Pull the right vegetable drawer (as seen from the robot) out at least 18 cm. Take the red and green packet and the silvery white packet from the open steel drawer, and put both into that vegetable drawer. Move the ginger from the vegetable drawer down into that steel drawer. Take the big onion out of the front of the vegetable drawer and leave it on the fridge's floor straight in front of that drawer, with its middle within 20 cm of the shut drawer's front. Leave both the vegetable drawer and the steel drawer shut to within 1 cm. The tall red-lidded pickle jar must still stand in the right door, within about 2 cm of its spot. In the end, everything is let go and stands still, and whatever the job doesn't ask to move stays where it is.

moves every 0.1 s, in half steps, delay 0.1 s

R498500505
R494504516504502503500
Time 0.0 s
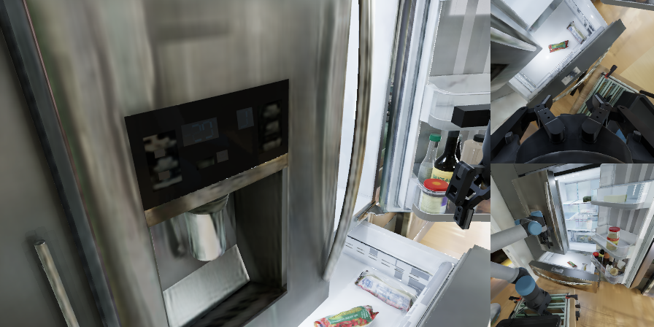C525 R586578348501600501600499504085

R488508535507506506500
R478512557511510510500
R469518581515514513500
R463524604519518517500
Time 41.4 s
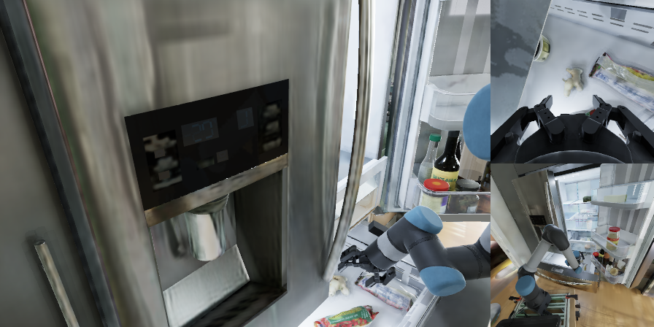C525 R567683430457586526586548483085

R550512507516456464500
R559512508518446458500
R566512509518438454500
R572512508516432450500
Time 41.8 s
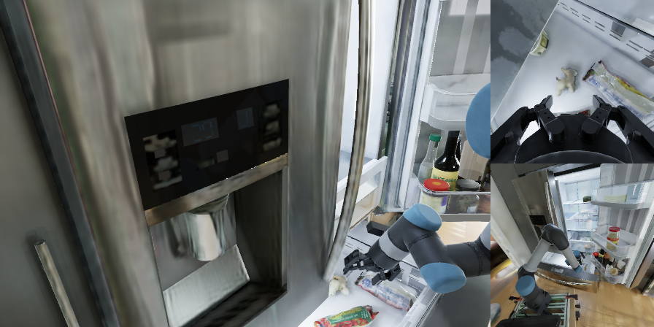C525 R572685430465590525593536501085

R577510508516428448500
R580508506513426448500
R581504504511424448500
R579500503507426450500
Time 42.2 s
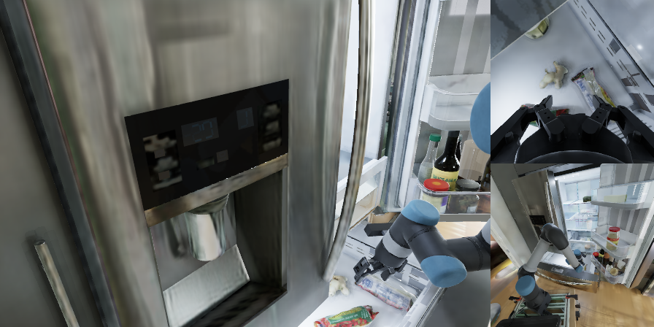C525 R581686430477595522594515530085

R573498501503428454500
R569496501500434458500
R560496500498442463500
R549494501499452470500
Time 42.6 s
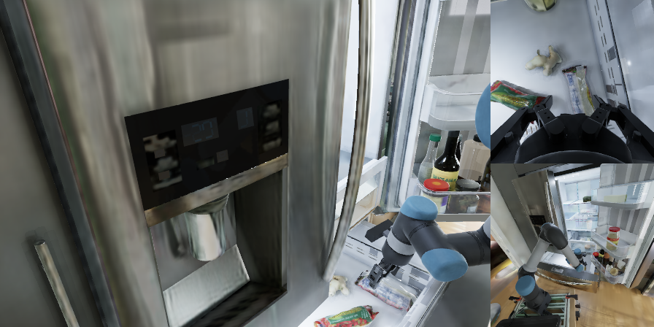C525 R590687430490598519582497557085

R537494503499464478500
R523496502500478487500
R513496505501488493500
R507496506500494496500
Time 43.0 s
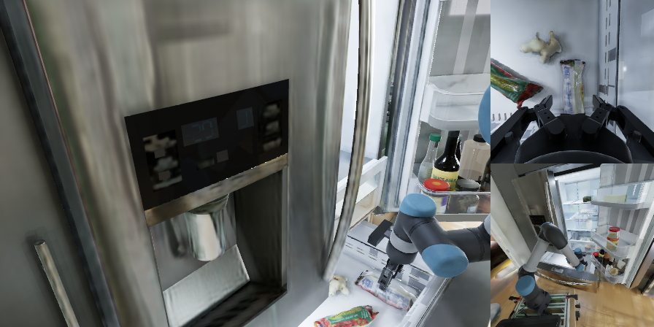C525 R595686430497599517571490570085

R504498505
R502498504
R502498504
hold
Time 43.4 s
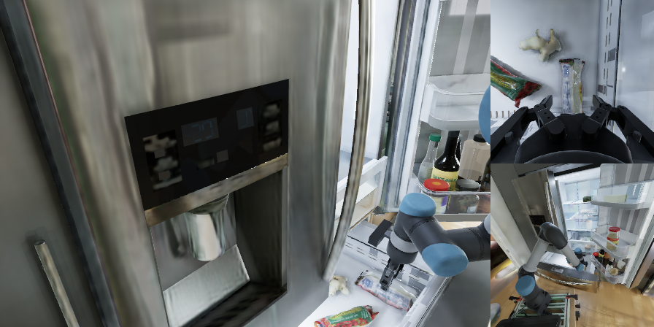C525 R596686430498599517569489571085

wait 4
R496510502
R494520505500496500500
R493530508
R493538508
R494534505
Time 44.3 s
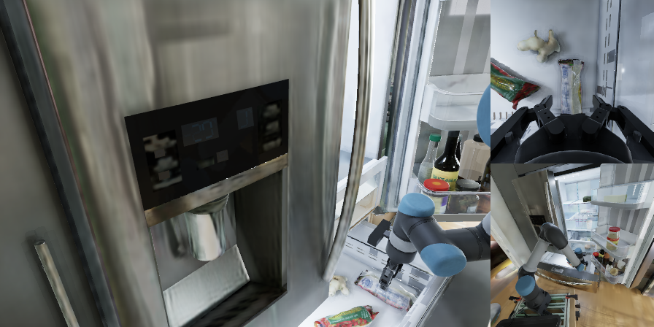C525 R595687431498598517569488572085

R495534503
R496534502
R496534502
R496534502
